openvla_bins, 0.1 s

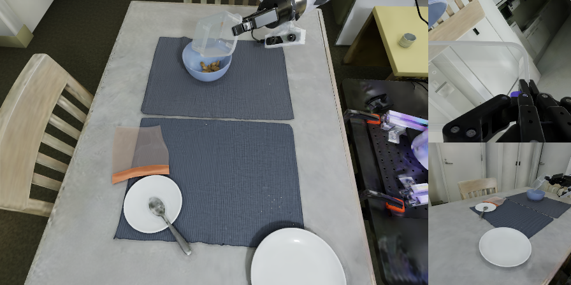R 57 -275 589, -75 54 -37, 56 22 -80, 5. Camera 595, 0 -46 -89

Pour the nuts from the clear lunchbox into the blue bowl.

128 127 128 128 128 128 1
